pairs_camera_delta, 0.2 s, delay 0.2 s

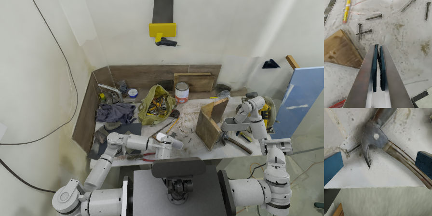R 456 179 1214, 1 58 81, 100 -5 2, 94. L 70 226 1211, 15 20 97, 90 38 -22, 3. Camera 1203, -2 -56 -83

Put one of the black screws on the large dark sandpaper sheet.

L: position x=-67 y=-26 z=-38 rotation rx=-8.8 ry=-2.8 rz=+9.4 grip=-3
